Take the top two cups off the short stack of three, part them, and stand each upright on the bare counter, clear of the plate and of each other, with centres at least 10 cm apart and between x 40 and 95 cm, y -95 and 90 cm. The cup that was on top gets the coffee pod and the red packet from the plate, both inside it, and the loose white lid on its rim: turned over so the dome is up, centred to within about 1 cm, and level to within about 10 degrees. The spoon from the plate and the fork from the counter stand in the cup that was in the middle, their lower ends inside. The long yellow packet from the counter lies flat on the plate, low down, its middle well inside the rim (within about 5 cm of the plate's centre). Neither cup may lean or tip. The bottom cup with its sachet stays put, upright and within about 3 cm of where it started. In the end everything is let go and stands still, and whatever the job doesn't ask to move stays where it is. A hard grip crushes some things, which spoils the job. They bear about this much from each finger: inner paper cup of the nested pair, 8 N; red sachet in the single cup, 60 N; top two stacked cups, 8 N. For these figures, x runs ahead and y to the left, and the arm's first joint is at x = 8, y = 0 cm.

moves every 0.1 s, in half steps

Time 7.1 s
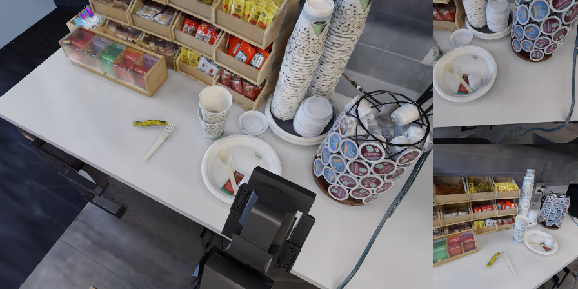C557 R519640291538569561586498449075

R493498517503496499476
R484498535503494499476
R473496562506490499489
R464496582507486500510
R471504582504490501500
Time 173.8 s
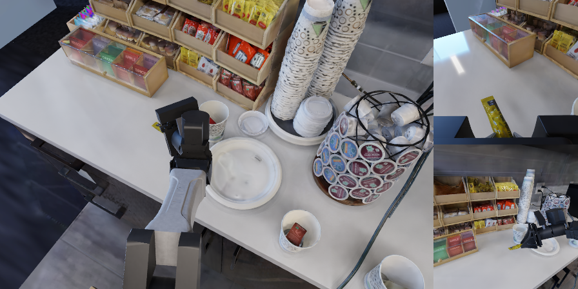C557 R467667363456538581589506546020

R574410497531524497500
R577418494529524496500
R588426477525528495500
R577424494528524495500
R579420493529524493500
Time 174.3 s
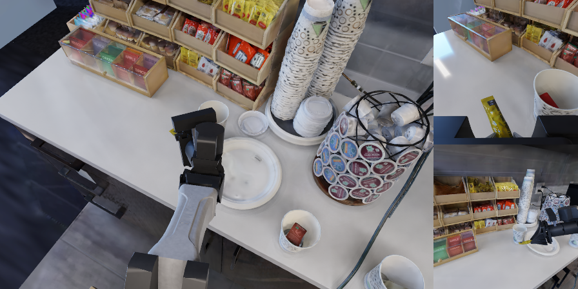C557 R479665355468540586594506532020

R580424491529524493500
R589430478526526493500
R578430492529522493500
R581426494527524492500
R582428490527524492500
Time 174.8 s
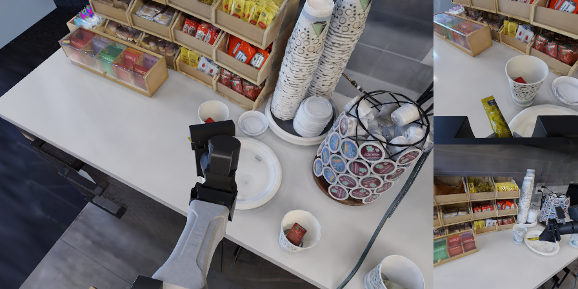C557 R490664347480542589598506519020

R590430481526526491500
R579432490526522491500
R579436500526524491500
R573444506523524491500
R570450506520524492500
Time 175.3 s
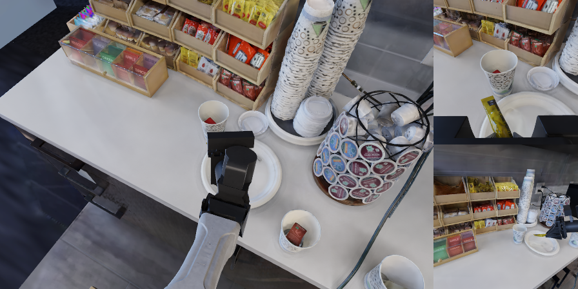C557 R501664341493543590600505505020

R570448506521522490500
R560444511521518490500
R550448519521516490500
R542450528521514490500
R538452533523512491500
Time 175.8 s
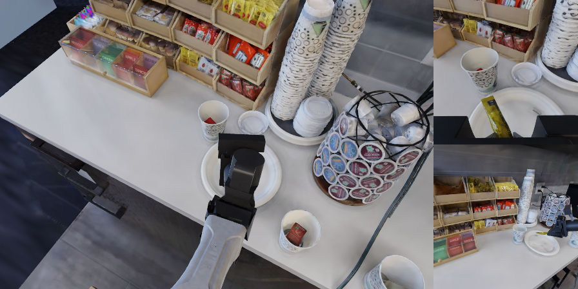C557 R507664340502544590600504496020

R538452537521512490500
R537454542521512490500
R538456547521512490500
R537456549523510491500
R534456547523506491500
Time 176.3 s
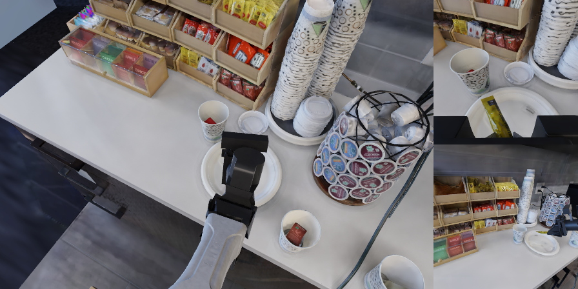C557 R510665341508545589599504490020

R529456543523504491500
R527452542523502491500
R526450544523502491500
R526450544523502491500
R520452538523502491500
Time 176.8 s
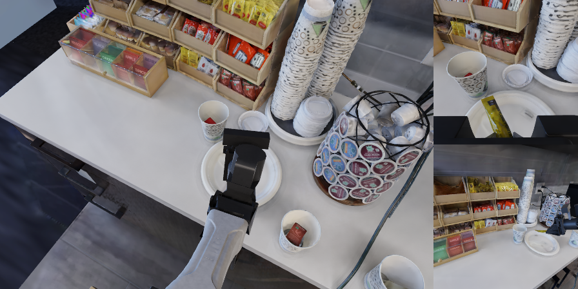C557 R511664343508543590599503489020

R517460528520502492500
R513468521516500494500
R510476514512500496500
R508484510508500496500
R505490503
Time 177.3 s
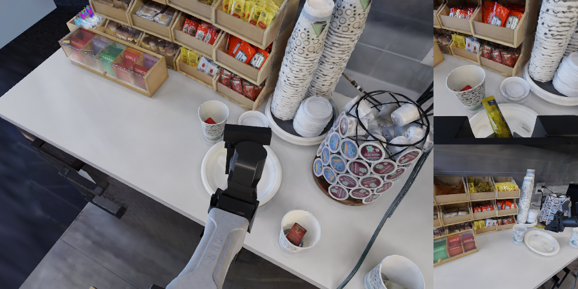C557 R512660346510536593599501489020

R502496501
R501502498
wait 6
R498518499
R498534499
R498562499
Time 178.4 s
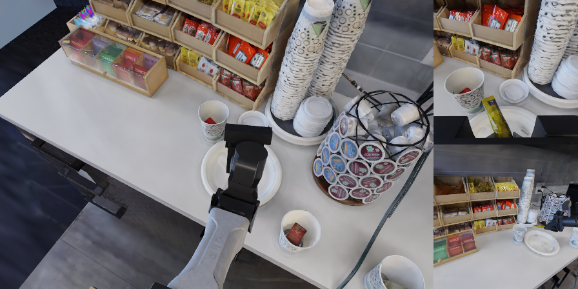C557 R513660347510534593599501489020

R498590496
R495610489
R496608488
R497580491
R498554496
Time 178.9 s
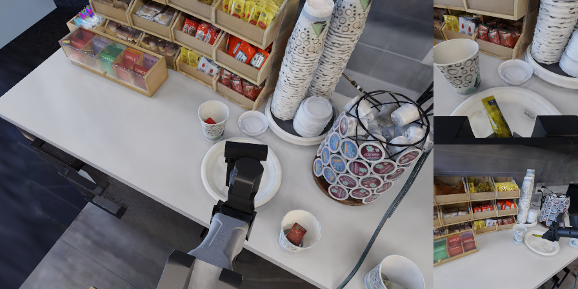C557 R513678346510538592599502488020

R499538497506500499500
R498536496
R497532491
R496536488
R494534487
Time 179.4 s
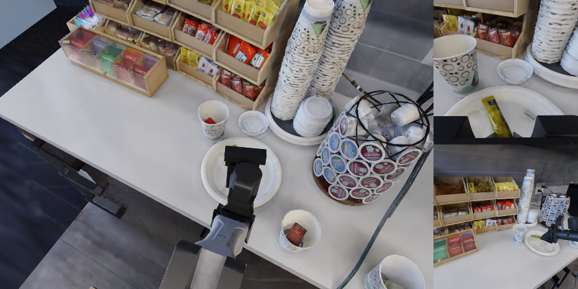C557 R513681348510534593599501488020

R494536487
R494540484
R494542484
R494542484
R494536484
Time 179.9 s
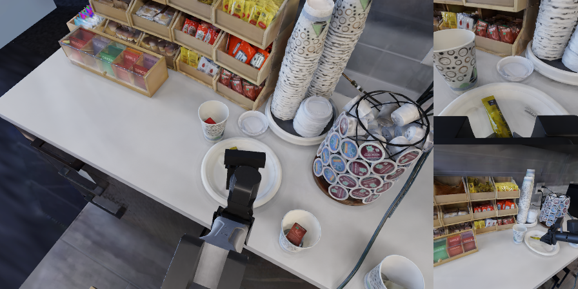C557 R513685348511534593599501488020

R494528484
R494522484
R496520485
R494522484
R494522484
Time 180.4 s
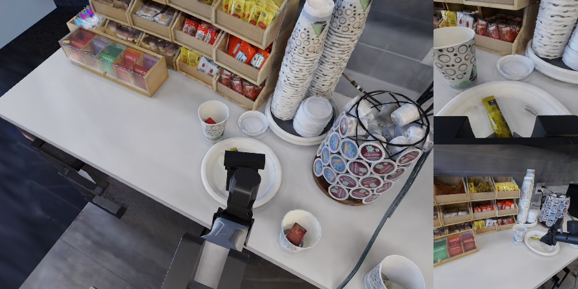C557 R513686347511534593599501488020

R494520487
R497514491
R499506497
hold
hold
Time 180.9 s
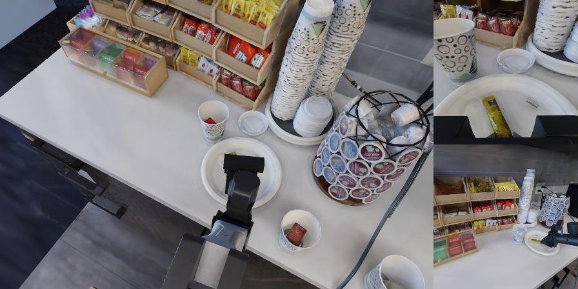C557 R513688346510536593599501488020

R500500500500500500521
R500500500500500500521
R500500500500500500514
hold
hold
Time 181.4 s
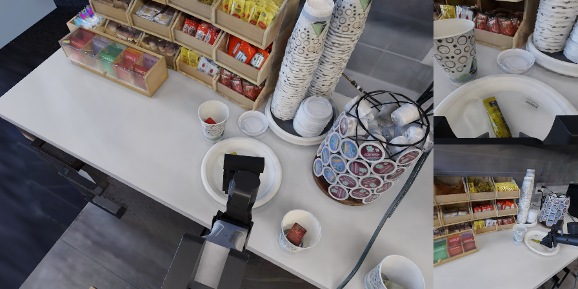C557 R513688346510536593599501488040

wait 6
R499488502503500499500
R501476503504500498500
R501456506509500497500
R502438508513500494500
R507430522512512496487
R513422535511522495487
R516422552508534498500
R516426566504542501500
R509440569501546503500
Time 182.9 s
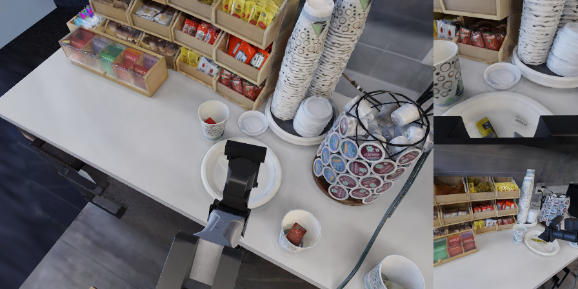C557 R517679353526531591596499473026

R510470557493548507500
R512506539485546512500
R514530526479544513500
R513530523478544512500
R508520527481544511500
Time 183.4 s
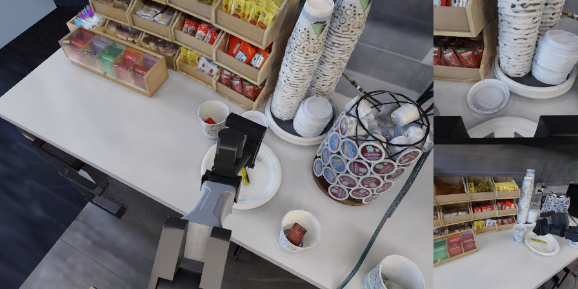C557 R521678364548536580586501449026

R500508522484534509500
R495504518487530508500
R495506511487526506500
R496508514487524506500
R492510512488520507500
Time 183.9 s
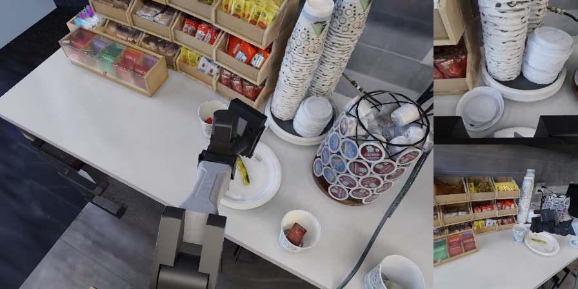C557 R523677369560540569575500434026

R488508507489516505500
R486506507489514505500
R486502510491514503500
R486500514492514504500
R483500508493510503500
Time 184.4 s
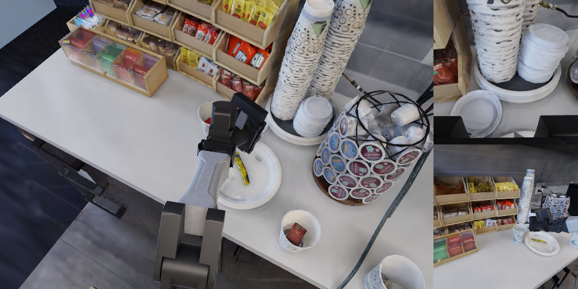C557 R525678372566543562569499427026

R480502501493504503500
R479502498493502503500
R480500501
R481496504
R479494505
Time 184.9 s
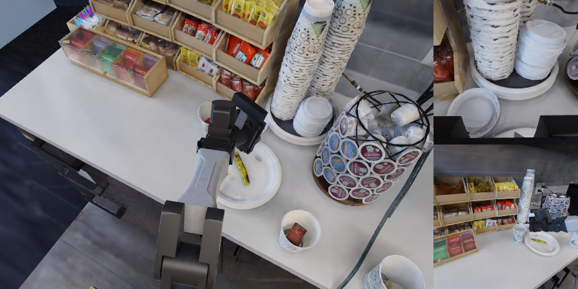C557 R524679371567545559567498426026

R481494507
R485498504
R494502501
R502504497
R507504497
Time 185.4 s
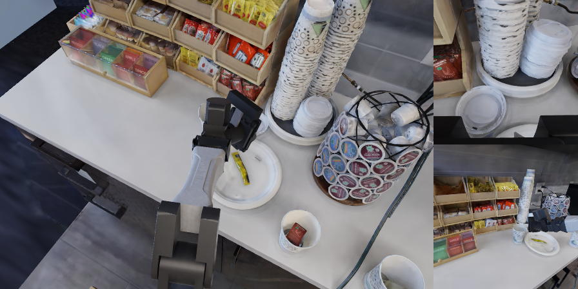C557 R521678372566545560568498427026

R506500499
R506498499
R506498499
R504498501
hold
R512500511
R522502522
R536506536
R549512538
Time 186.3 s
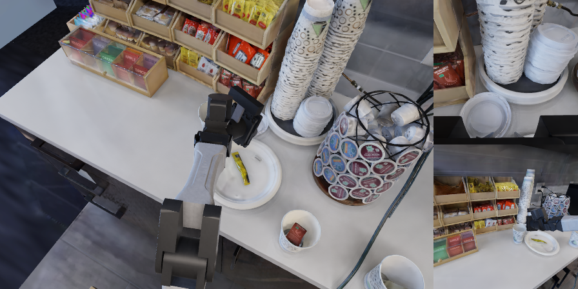C557 R523678377567543560567500426026

R542514523
R538518516494496501500
R529520514492494502500
R517514518494492501500
R510520514494490501500
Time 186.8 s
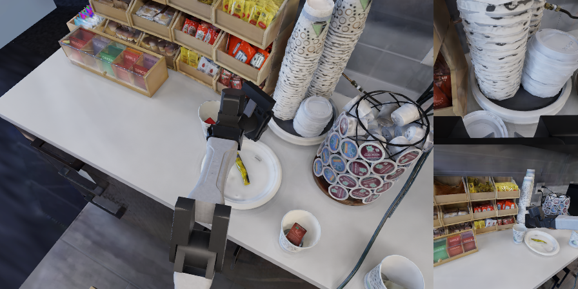C557 R531680382569543559565501424026

R507528507492490502500
R508530506493492500500
R507530504493492500500
R504528501494492501500
R506522502496492499500
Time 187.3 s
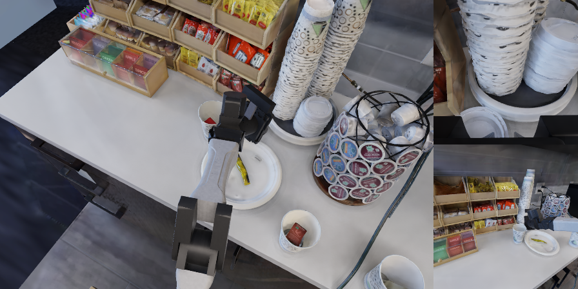C557 R531684382568544558565499424026

R505520503497492501500
R505524503497492501500
R505524503497492501500
R505520503498494499500
R504514505500494500500
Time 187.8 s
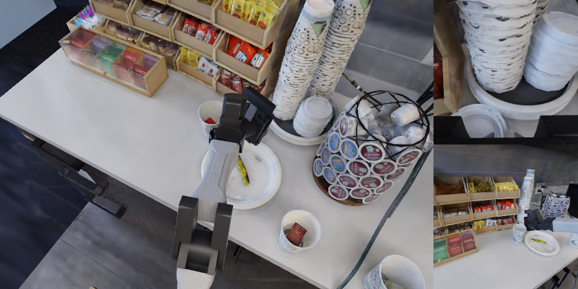C557 R532686382568545558565498424026

R506510506500494500500
R504510505500492500500
R504508505500492500500
R504506505501494498500
R503506502
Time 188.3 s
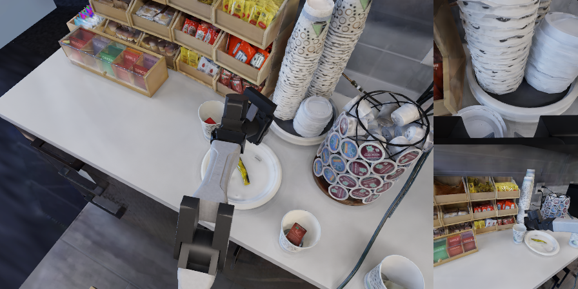C557 R532687382567545559567499426026

R500508500
R498508499
R498504499
hold
hold
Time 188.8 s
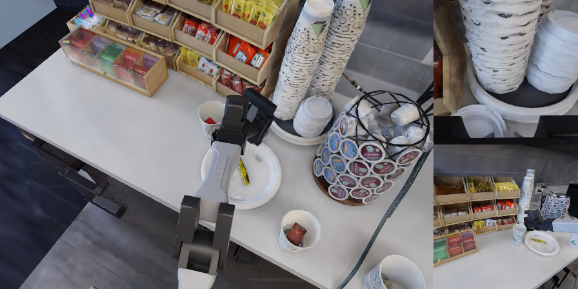C557 R532688382566545560568498426026

hold
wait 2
R498500499500500500495
R498500499500500500495
R500500500500500500495
R499494502502500501495
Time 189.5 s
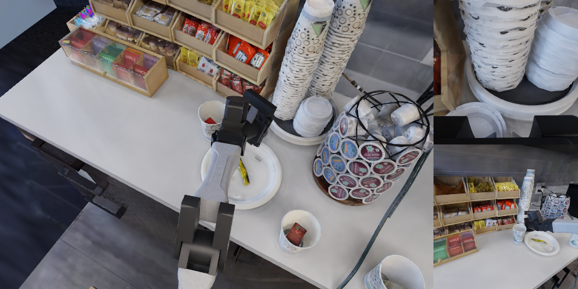C557 R532689382566545560568498426016

R499494502502500501495
R499494502502500501495
R501494503502500501495
R501494503502500501495
R499494502500500500495
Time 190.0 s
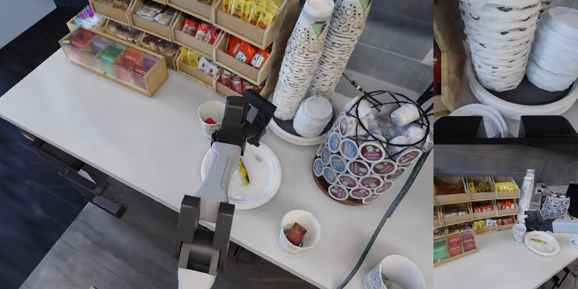C557 R532689382566545560568498426007

R499494502500500500495
R499494502500500500507
R499494502
R499494502
R500496500
hold
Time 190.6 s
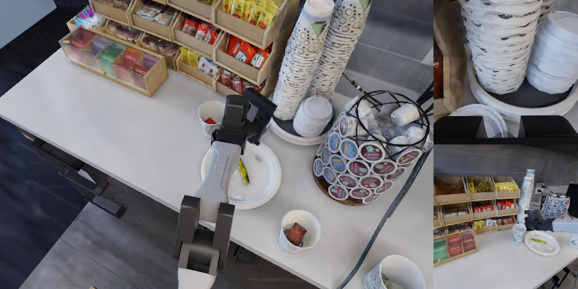C557 R532687383566545560568498426007

R499504497
R499504497
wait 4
R501486503503500499500
R501474503506500499500
R501450506508500498500
R501426506514500497500
R503396507518500495500
R503366507520498492500
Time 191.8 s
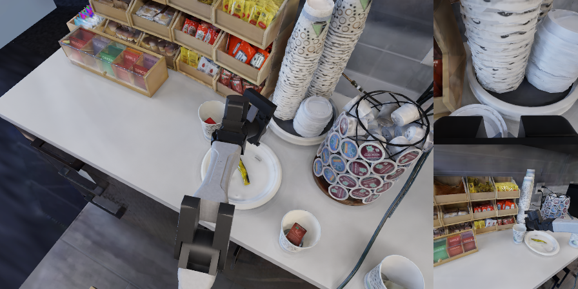C557 R532687382566545560568498426007

R508330503517492478500
R509338501516492480500
R511328495510486468500
R514328490505482460500
R517330485498478453500
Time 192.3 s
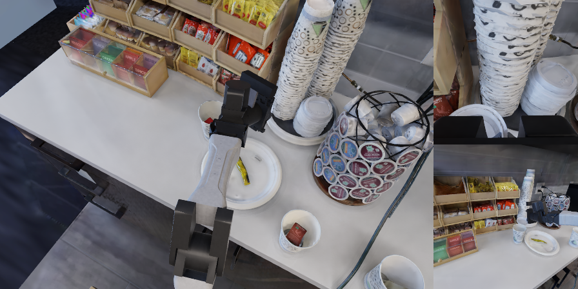C557 R534667382567535565572490432007

R517326482497476447500
R515356488501482460500
R516350484502482458500
R508352481501480455500
R500348476498476448500
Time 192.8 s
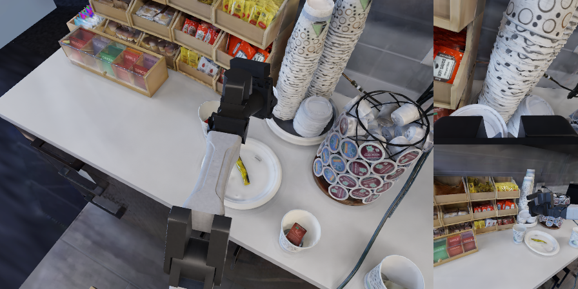C557 R535651381564526572576468444007

R480348472500476447500
R466350472502474443500
R440366472503474442500
R417384473503472442500
R423404485506478456500
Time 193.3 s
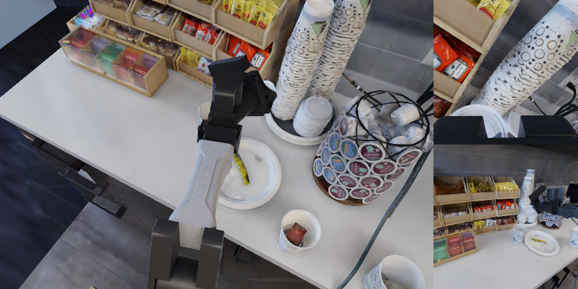C557 R530639375558515580571443459007

R414414488508478460500
R416420482508480460500
R425426472508484462500
R418422471510482461500
R411416471511482459500
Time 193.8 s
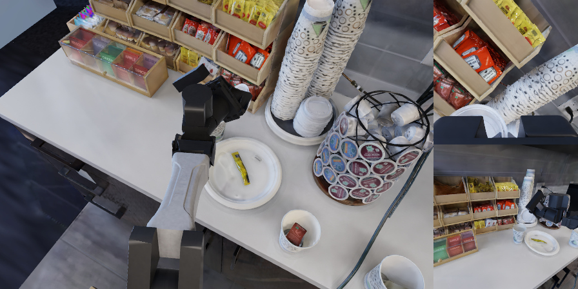C557 R515639374549510586563427473007

R417416469511484462500
R413418468511484462500
R411420464512484460500
R422426462510486463500
R419428463510486461500
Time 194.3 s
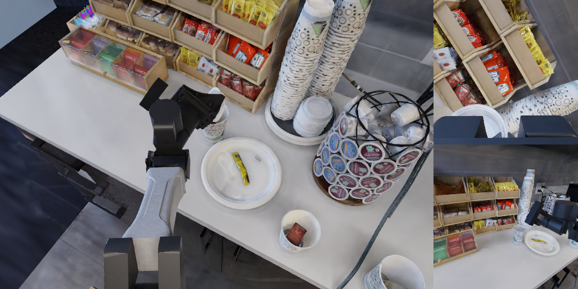C557 R498637371538504592549414484007

R417428462510486461500
R426430460510488463500
R420436458510486463500
R417438459508486462500
R432442462511488466500
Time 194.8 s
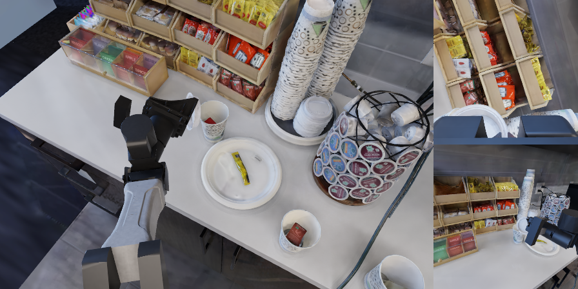C557 R482637368527502596531405493007

R428452464509486465500
R428462464507486461500
R440462467508488467500
R435472471509486465500
R432482476507482464500
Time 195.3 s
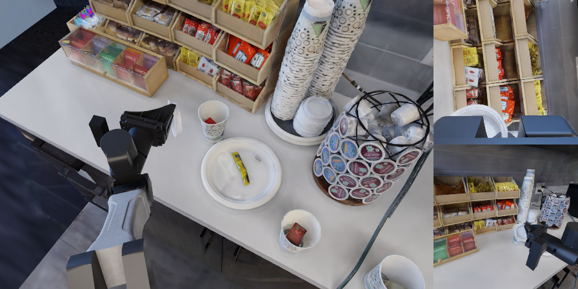C557 R470639365518501598512401499007

R442488478507484468500
R439512483503484466500
R438530488502482465500
R443542491501484467500
R441564492496482463500
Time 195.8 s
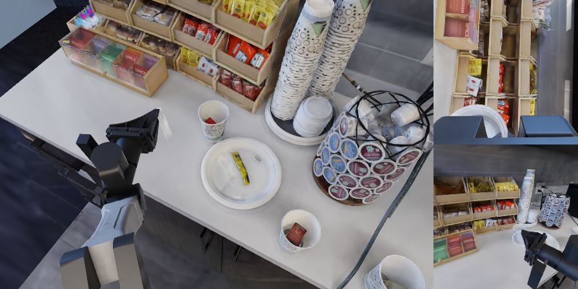C557 R460644364508500600493400500007

R438566492495482461500
R441556492497482464500
R441552492499482466500
R443544491500482468500
R449540490501484469500
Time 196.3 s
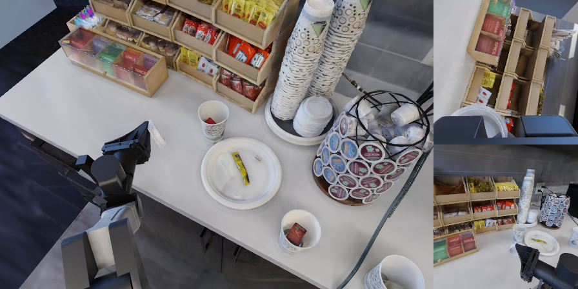C557 R451657365498506600473404505007

R455534489501486474500
R462528489503488478500
R466520489502488482500
R469514489504490486500
R472510488503490488500
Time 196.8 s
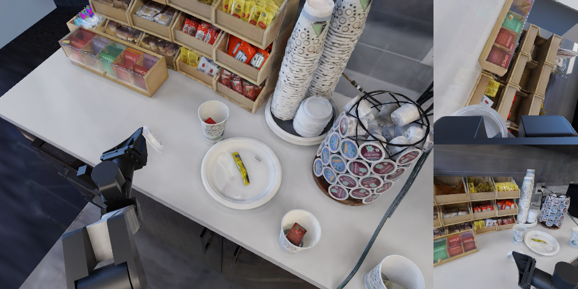C557 R447663365493509599462408506007

R472508488505492489500
R473508489505492489500
R473510489505492489500
R475508491504492491500
R478500490504494493500
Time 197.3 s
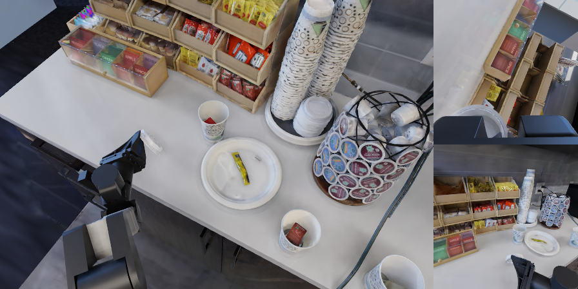C557 R445667365491511599457410506007

R482492491507494497500
R485488490507496497500
R485490490507496497500
R485490490507496497500
R488492489506496499500
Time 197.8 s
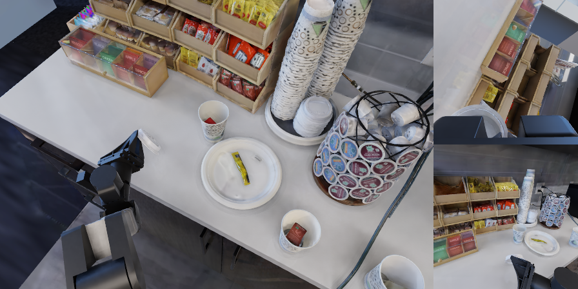C557 R443665365490509599456410504007

R493498493
R499504494
R502504497
R504504498
hold
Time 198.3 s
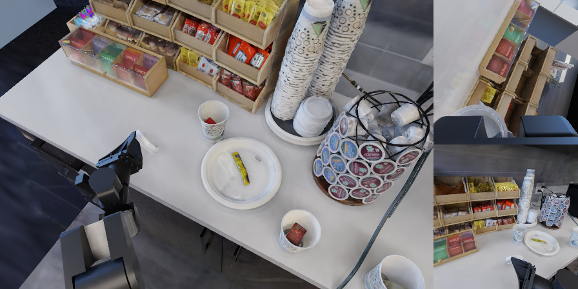C557 R442665364489508599455411502007

hold
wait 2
R502514501500502500509
R502528501
R502536501
R502540501
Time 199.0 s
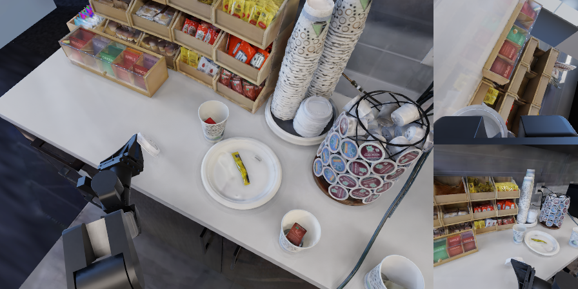C557 R442670363488509599455411503007

R498526499501502503500
R497512498501502506500
R490508493500502507500
R485512490497502508500
R483516489497502508500
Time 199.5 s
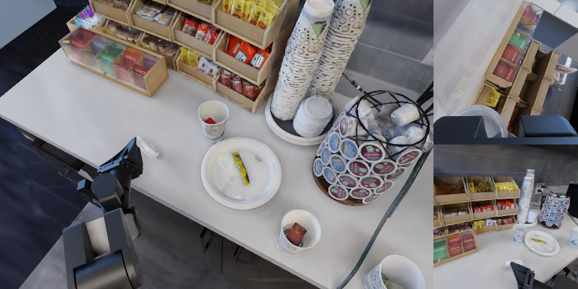C557 R440672363487509599455411502007

R486518488496504509500
R492520487495506511500
R494524487492506512500
R499524487492508512500
R501524491492508509500
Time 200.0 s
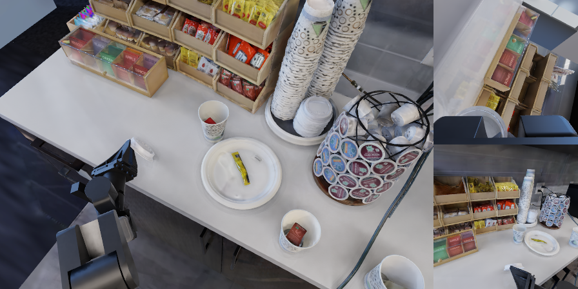C557 R437672361486509599458409502007

R504522493492506509500
R506522494493506507500
R508522496491506506500
R508522496492506504500
R508522496492506504500
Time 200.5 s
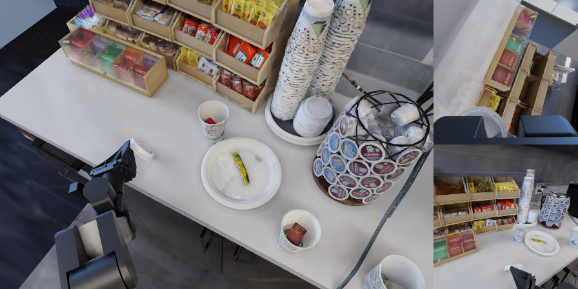C557 R437672361486508599461408502007

R507520497492504502500
R507520497493504500500
R508518498494504498500
R507516500494502498500
R504512501
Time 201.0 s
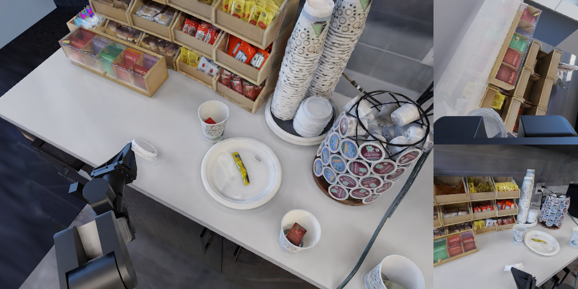C557 R438675360488511599462408506007

R502506501
hold
R499490504
R498488503
R498486503
